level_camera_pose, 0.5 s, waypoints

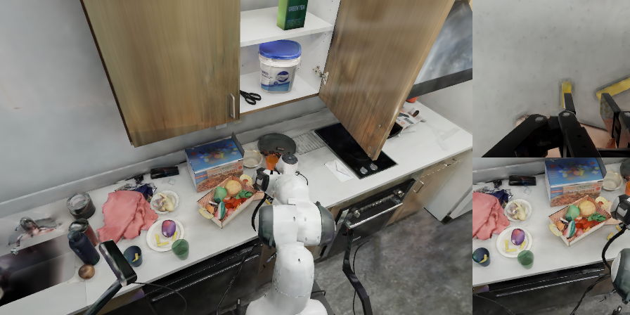R 189 1164 874, -10 99 12, -81 -1 -58, 29. Camera 1251, 0 70 71, 100 0 0
R547791469490599512419499442029

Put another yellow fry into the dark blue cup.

R546798474490599513420499441030
